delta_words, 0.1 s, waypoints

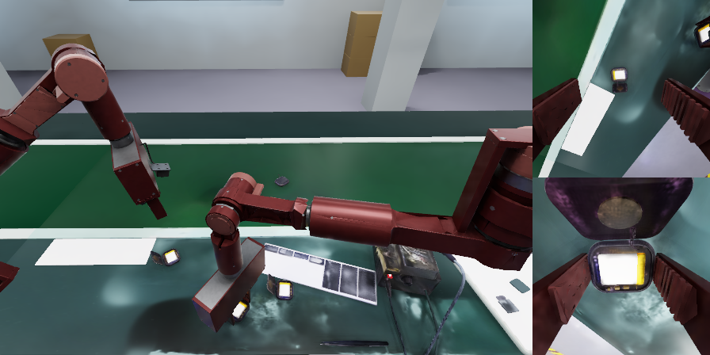R -66 594 263, 1 100 0, 56 0 83, 49. L -245 396 407, 10 99 5, 47 0 -88, 70. Base. Camera 612, 0 63 78, 100 0 0

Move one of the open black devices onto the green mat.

R right 1 down 3 near 1 tipaway 0 close 42 L up 1 tipaway 0 close 1 B500500500
